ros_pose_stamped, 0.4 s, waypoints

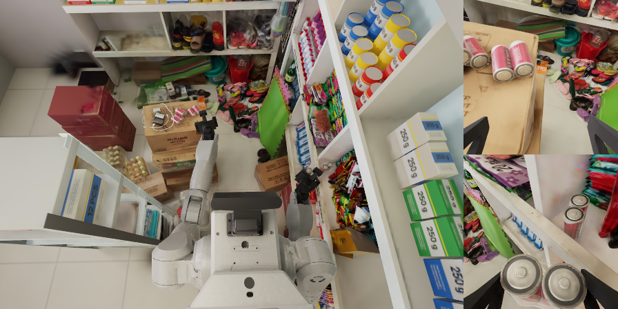R 413 -405 145, 68 -52 -52, -66 -74 -12, 66. L 805 176 71, 83 20 -52, 27 -96 6, 88. Camera 16 44 1358, 39 -2 -92, -3 -100 1
right_pose: {position: {x: 0.4135, y: -0.4049, z: 0.1450}, orientation: {x: 0.805, y: -0.337, z: 0.473, w: 0.123}}
right_gripper: {position: 0.0656}
left_pose: {position: {x: 0.8050, y: 0.1761, z: 0.0715}, orientation: {x: -0.862, y: -0.134, z: -0.487, w: 0.039}}
left_gripper: {position: 0.0881}

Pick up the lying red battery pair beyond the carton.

right_pose: {position: {x: 0.3798, y: -0.4442, z: 0.1408}, orientation: {x: 0.784, y: -0.360, z: 0.464, w: 0.198}}
right_gripper: {position: 0.0531}
left_pose: {position: {x: 0.8443, y: 0.2195, z: 0.0728}, orientation: {x: -0.882, y: -0.223, z: -0.413, w: 0.033}}
left_gripper: {position: 0.0889}
